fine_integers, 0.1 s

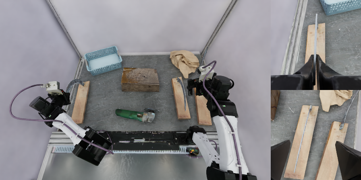R 262 -313 248, 88 7 -47, 17 -97 19, 86. L 234 454 202, 94 8 -32, 9 -100 0, 2. Camera -113 13 855, 49 3 -87, 1 -100 -3
26204,-31349,24783,26089,3821,15720,8620,23442,45429,20178,-25115,-1170,-17998,242

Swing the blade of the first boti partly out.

26213,-31348,24813,26081,3820,15732,8620,23642,45544,20524,-25056,-1001,-17897,0
